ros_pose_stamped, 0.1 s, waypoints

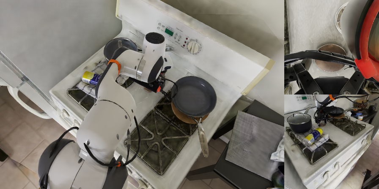R 763 61 6, 0 0 -100, -6 -100 0, 82. Camera 328 -118 827, 40 21 -89, 47 -88 1
pose: {position: {x: 0.7627, y: 0.0611, z: 0.0059}, orientation: {x: 1.000, y: -0.030, z: -0.001, w: 0.001}}
gripper: {position: 0.0818}

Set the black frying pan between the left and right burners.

pose: {position: {x: 0.7596, y: 0.0595, z: 0.0327}, orientation: {x: 1.000, y: -0.027, z: -0.002, w: 0.001}}
gripper: {position: 0.0815}
